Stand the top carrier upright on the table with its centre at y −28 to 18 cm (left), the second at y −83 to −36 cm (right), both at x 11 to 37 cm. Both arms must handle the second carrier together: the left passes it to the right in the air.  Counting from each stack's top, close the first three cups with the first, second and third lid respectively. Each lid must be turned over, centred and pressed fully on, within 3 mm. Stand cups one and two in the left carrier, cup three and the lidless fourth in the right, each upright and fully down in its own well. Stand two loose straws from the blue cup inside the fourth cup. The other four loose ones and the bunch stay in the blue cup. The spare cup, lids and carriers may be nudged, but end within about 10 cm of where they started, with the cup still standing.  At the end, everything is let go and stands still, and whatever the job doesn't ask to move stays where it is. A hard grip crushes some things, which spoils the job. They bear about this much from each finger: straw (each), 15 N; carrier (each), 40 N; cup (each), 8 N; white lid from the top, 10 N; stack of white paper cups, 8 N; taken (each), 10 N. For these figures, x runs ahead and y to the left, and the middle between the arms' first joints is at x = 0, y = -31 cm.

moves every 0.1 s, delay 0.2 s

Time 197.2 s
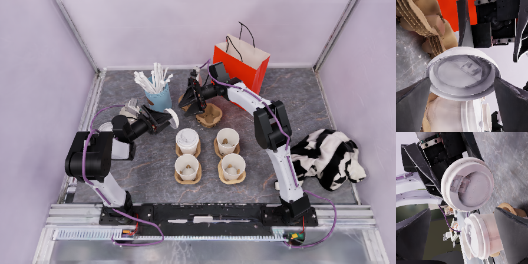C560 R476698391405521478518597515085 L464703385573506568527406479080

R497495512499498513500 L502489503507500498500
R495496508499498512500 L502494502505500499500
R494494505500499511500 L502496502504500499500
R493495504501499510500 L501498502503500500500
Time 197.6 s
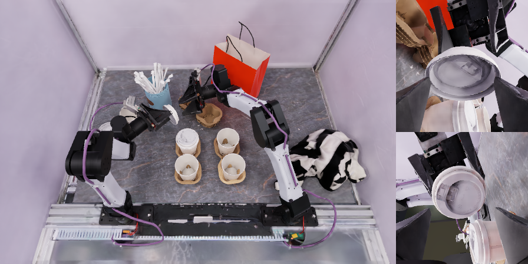C560 R475699394403509477507600506085 L464698386572499569525408471080

R494498502502499508500 L500498502
R494498500503500506500 L500498501
R495497499505499505500
R495498499505499504500
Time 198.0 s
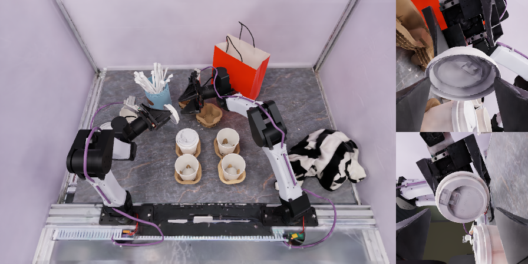C560 R474698395402501478501600501085 L465698386573496569525408469080

R495498499506499503500
R495500499505499503500
R495501499505499503500
R495501499505499503500
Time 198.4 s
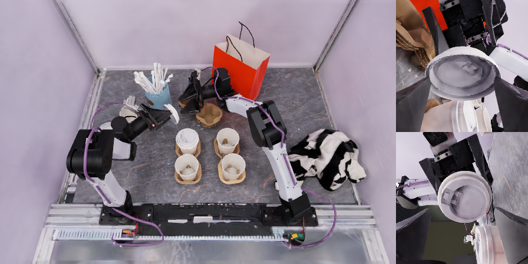C560 R474697395402500478500600501085 L465698386572496569525408469080

R495502499505499502500
R496500500504500501500
R498497501503500501500
R500495503503501501500
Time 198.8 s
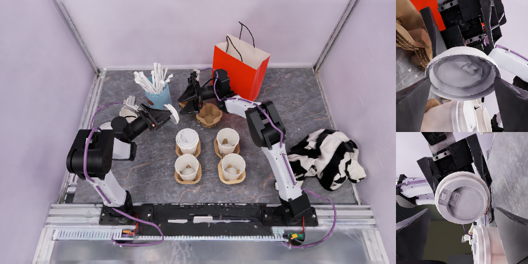C560 R473698395403499477498600502085 L465698386572496569525408469080

R500495503503501501500
R500496503
R501497502
R501498502
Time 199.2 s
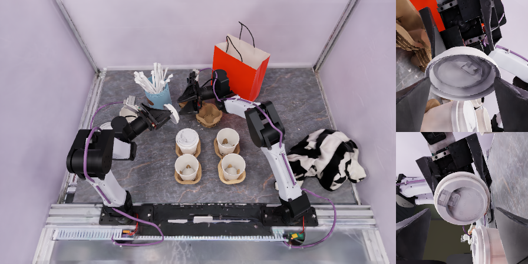C560 R472698395403499477498600504085 L465698386572496569525408469080

R501499502
R501499502
hold
hold
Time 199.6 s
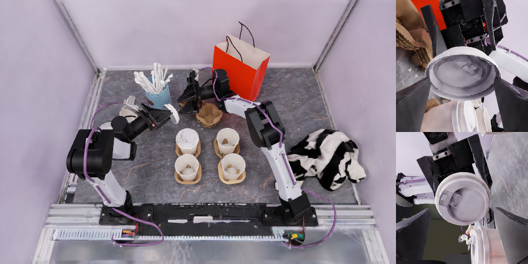C560 R472698395403499477497600505085 L465698386573497569525408469080

hold
R499499499
R497500497
R494501494
R492502492
R489502489
R488502487
R489503487
R491502488
R492501490
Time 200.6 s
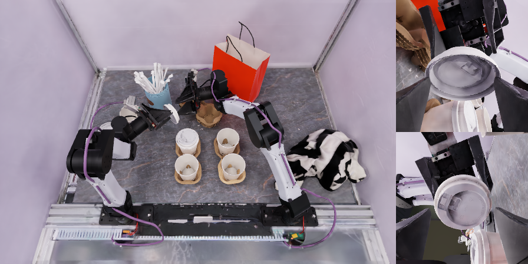C560 R470698393403499477497600506085 L465698386573497569525408469080

R492500490
R493499490
R494499490
R496498491
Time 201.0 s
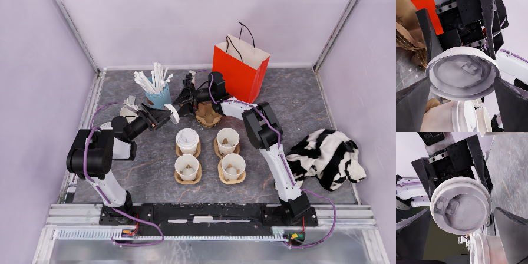C560 R468699392403499477498600506085 L465698386573497569525408469080

R497497493
R498496493
R498496493
R498496493
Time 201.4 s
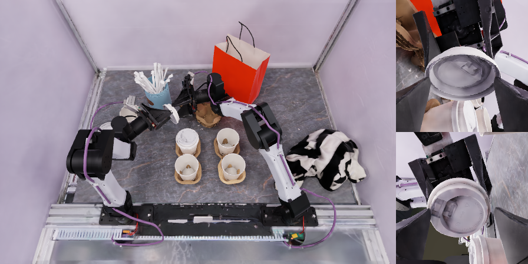C560 R467699391403499477498600505085 L465698386573497569525408469080

R499495493
R498494494
R498494495
R498495496
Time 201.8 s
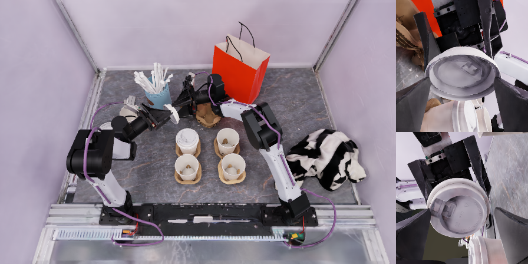C560 R467700391402499479498600505085 L465698386573497569525408469080

R500496498
R503497502
R503497502
R503498502
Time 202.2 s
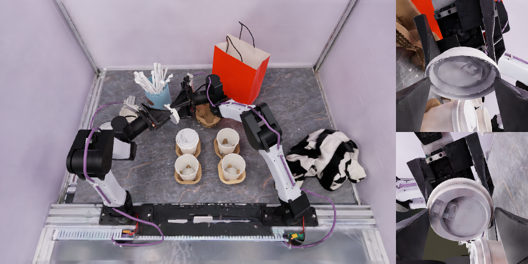C560 R466699389403499477498600505085 L465698386573497569525408469080

R503498502
R503499502
R502499501
hold
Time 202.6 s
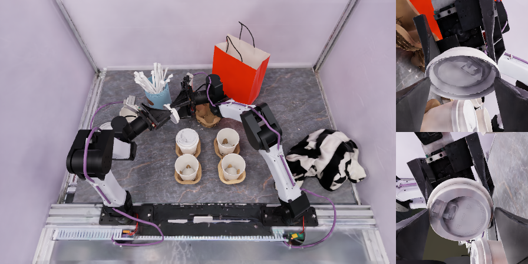C560 R466699389403499478498600505085 L465698386573496569525409468080

R501499500499500501495
R501499500499500501495
hold
L500502500
R500503500 L500502500
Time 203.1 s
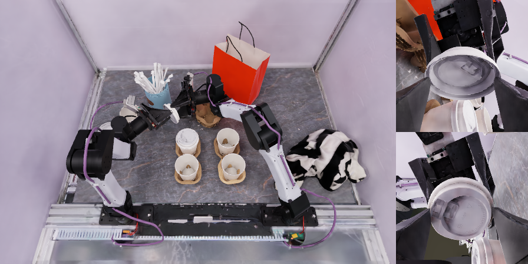C560 R466698389403498477497600505081 L465697386573496569525409468080

R500504501
R500504501
R499503501 L500502500
R499503501
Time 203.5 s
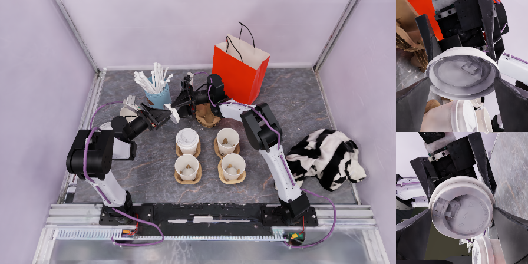C560 R466698389403498477496600505081 L465697386573496569525409468080

R499503501
R500503501
R500503501
R500503501
R499502501
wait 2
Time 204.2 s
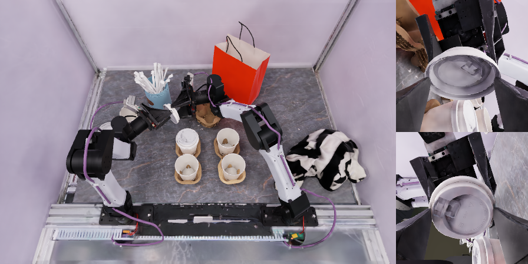C560 R466698389403498477497600505081 L465698386573496569525409468080

hold
hold
R500501501500500499493
R500501500500500499493
R500501501500500499495
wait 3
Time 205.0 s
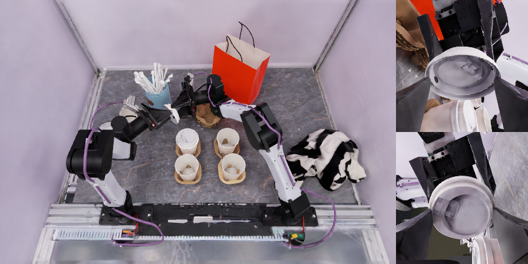C560 R467698389403498477497600504077 L465698386572497569525408469080

hold
hold
hold
L500498500
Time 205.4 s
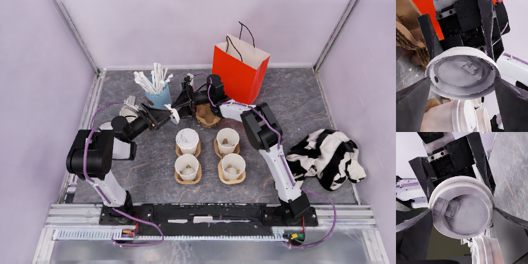C560 R467699389403499477498600503077 L465698386572497569525408470081

L500498500502500500486
L500498500502500500486
L500499500501500500489
R500498500
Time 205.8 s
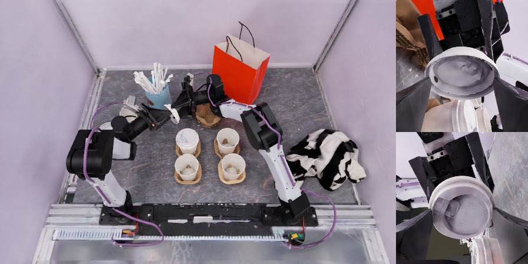C560 R467699389403499477498600504077 L465698386572497569525408469073

R500498500 L500503500
R500498500 L500500500500500500500
R500498500
R500498500
R500498500
R502498502 L496501497
R504497504 L492501493
R508489502502499499500 L484501487
R511481500505499497500 L477501480
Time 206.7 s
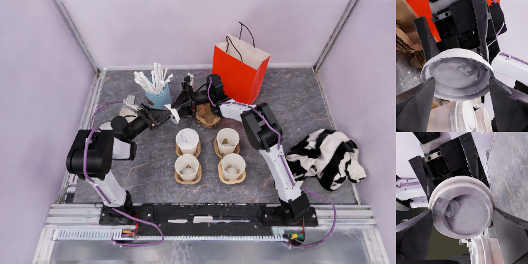C560 R467699389403499477498600505077 L465697386572495569525409467068

R513471491509498493500 L474499477496500503495
R513460481514496490500 L476493476495501506495
R510466480512495492500 L486493481496502506500
R509476476514495490500 L483501479490502510500
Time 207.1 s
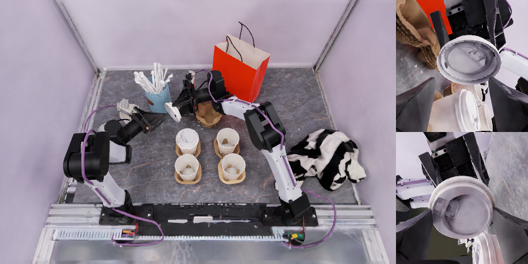C560 R469695390403503478502600508077 L458697383571497571527409469065

R509494471512495486500 L478513478482502513500
R509509466511495482500 L470514476477501516500
R509510460513494480500 L468507476477501518500
R510507457516493481500 L469514473474502518500
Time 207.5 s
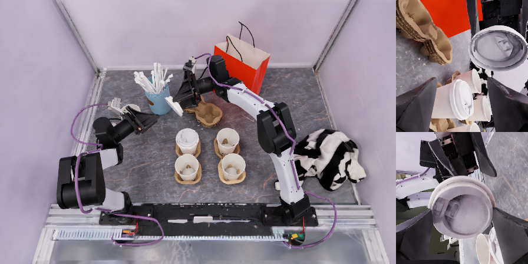C560 R471682386404514477508596526077 L452692378570505571535411472063

R511504457517493481500 L468522469470502518500
R513505458518493481500 L466524466469502519500
R513507460518494481500 L466521465470502520500
R514510462518494481500 L466520466471502520500
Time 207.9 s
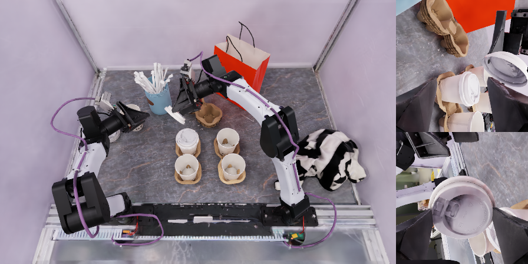C560 R473682376408533477521588542077 L442690377565526571550415484063

R514511463518494481500 L467524468470502520500
R514516463518494481500 L469531470469502518500
R515521463517494480500 L470532473470502517500
R516525464516495479500 L469529478473501517500
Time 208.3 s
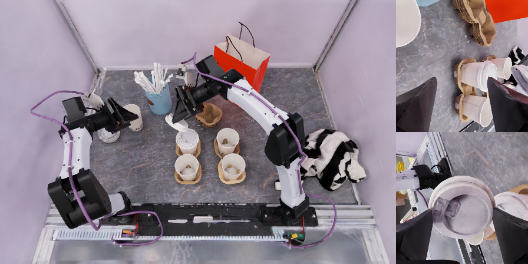C560 R475680366415550482531574560077 L431691375556551565567426501063

R516525466516495479500 L468526482475501518500
R516525467517495479500 L467526487476500518500
R517523468517495479500 L466526491476500518500
R517523468517496479500 L465528495477499518500
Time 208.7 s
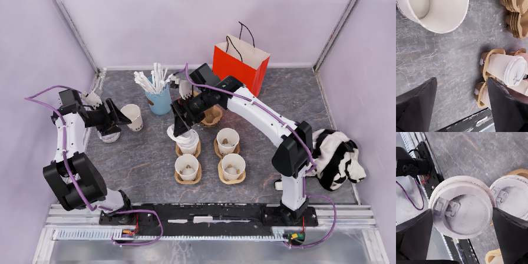C560 R477682356425565489538556574077 L421698373545573552579440516063

R518523469518496479500 L465529497477500518500
R519524470518497479500 L466530500477500518500
R519524472518497479500 L467530502477500518500
R516521482513498483500 L478521497482501513500
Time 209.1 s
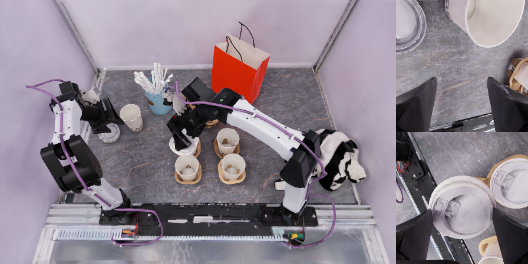C560 R479684346436577500541534585077 L410705377529588538587459527063

R516522485512498484500 L478520496482500513500
R516523488511499484500 L479517495483500512500
R516523486510499484500 L480517499484500511500
R512521486507498487500 L483519497484500510500
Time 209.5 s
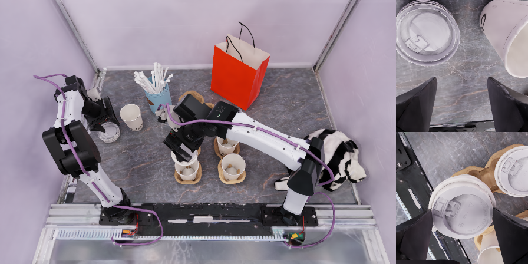C560 R481686339445583510541516590077 L401713381515596525592477532063

R511520490505499489500 L487517492485500508500
R512520495503500491500 L489512492487500506500
R511519496503500492500 L491508491488500505500
R509518495502499493500 L493507491489499504500
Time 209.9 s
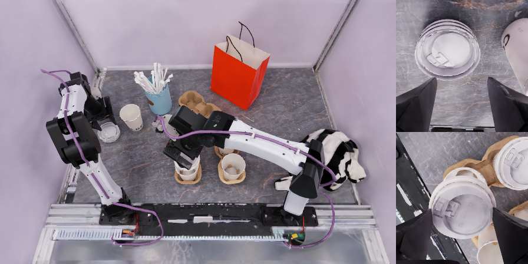C560 R482688335451586516541506591077 L396719385505599516594490534063

R506515495502499494500 L496506490490500503500
R504514496501499495500 L498507489490500502500
R504514497500499496500 L498507489490500501500
R504515497500499496500 L498507489491499501500
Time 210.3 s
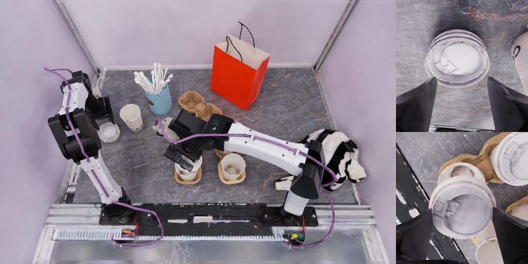C560 R483690335454587518542503591077 L393721387500599512594496534063

R504514497500499496500 L500506487491499500500
R503512497500499497500 L502504486492500500500
R502511497500499497500 L503502487493500499500
R502511497500499497500 L503501487493500499500
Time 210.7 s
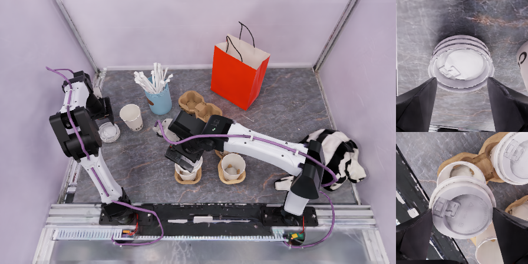C560 R484691335455587518542502591077 L391723387498599510594499534063

R502510497500499497500 L503501487493500499500
R501507498 L503501487493500499500
R501504500 L503501488494500499500
R500502501 L503500491496500499500
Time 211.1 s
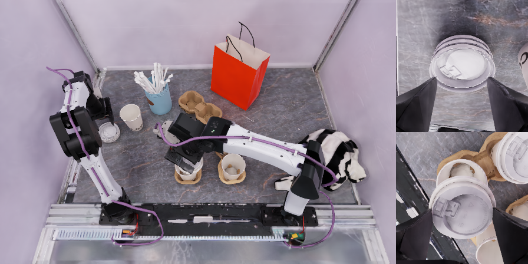C560 R484693334456588518541502591077 L391723387498600509594499534063

L502499494
L501499497
hold
hold
